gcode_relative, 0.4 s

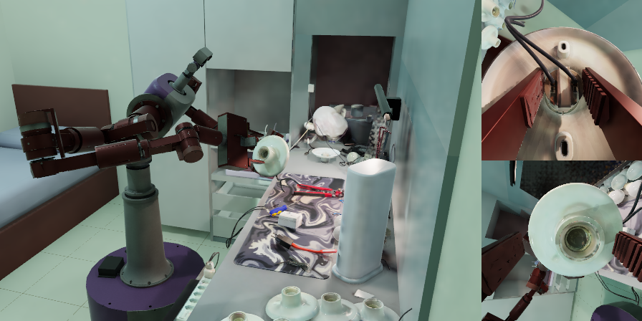R 550 -379 328, 65 66 -37, 7 -55 -83, 82. L 587 -335 288, 18 -97 19, 44 25 86, 34. Base. Camera 623 -1656 754, -10 93 -34, 99 10 0

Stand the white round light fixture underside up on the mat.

T1 G91 G1 X-11.5 Y-9.7 Z11.1 A-0.1 B-0.2 C0.2 S41.2
T2 G91 G1 X0.0 Y0.0 Z0.0 A0.0 B0.0 C0.0 S0.0
